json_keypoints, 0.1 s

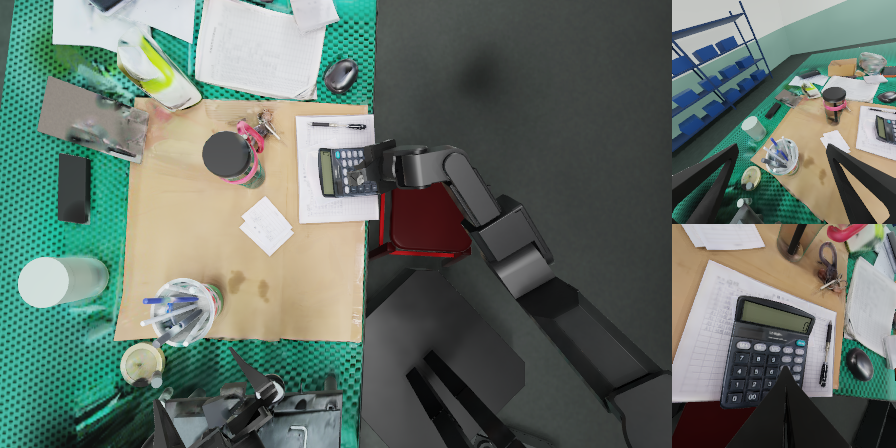R 568 -224 82, 56 30 -77, 79 -48 39, 0. L 460 188 388, 95 -5 -31, -15 -94 -31, 100. Camera 463 -54 839, 6 -6 -100, -68 -73 0
{"right": {"points": [500.0, -260.3, 174.0, 559.9, -219.6, 77.7, 575.6, -229.1, 85.6]}, "left": {"points": [345.9, 193.6, 425.1, 451.1, 131.9, 369.5, 468.8, 244.0, 407.1]}}

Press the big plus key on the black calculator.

{"right": {"points": [507.5, -290.5, 154.9, 561.5, -252.9, 54.0, 577.2, -263.4, 60.5]}, "left": {"points": [345.9, 193.6, 425.1, 451.1, 132.0, 369.5, 468.8, 243.9, 407.0]}}
